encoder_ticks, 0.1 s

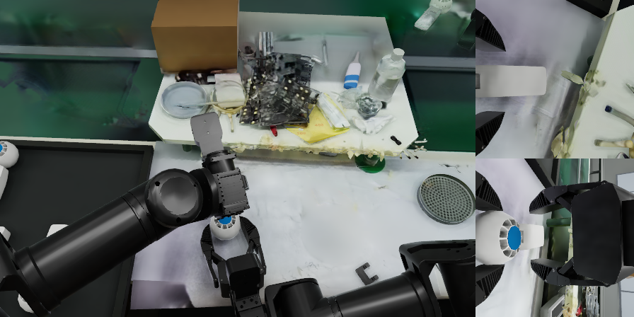R joints -36 -27 90 -104 -47 -11 -84, 442 -33 27, 96 -10 -25, -10 -99 0, 63. L joints -80 18 -94 -88 136 18 72, 511 -39 47, 42 -5 -91, -10 -100 1, 71. Camera 153 51 743, 51 -20 -84, -36 -93 0
1635,1739,3072,870,1508,1924,1088,63,1143,2252,983,1042,3597,2251,2867,71

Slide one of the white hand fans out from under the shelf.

1635,1739,3072,870,1508,1924,1088,22,1151,2249,977,1048,3588,2247,2859,70
